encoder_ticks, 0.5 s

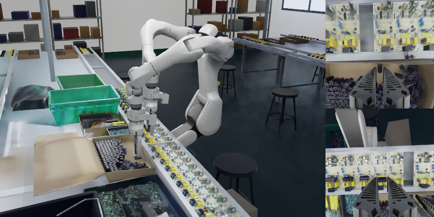R joints 27 8 -125 -84 21 9 56, 400 145 87, 4 2 -100, 2 100 2, 34. L joints -27 38 144 -73 28 -55 -25, 518 301 44, 0 0 -100, 2 100 0, 26. Camera 906 1753 826, -32 -88 -34, -94 34 0
2360,2137,629,1088,2289,2152,2681,34,1741,2475,3689,1218,2363,1419,1761,26

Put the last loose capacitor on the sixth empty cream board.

2333,2128,644,1090,2265,2141,2697,29,1756,2474,3688,1220,2373,1431,1770,27
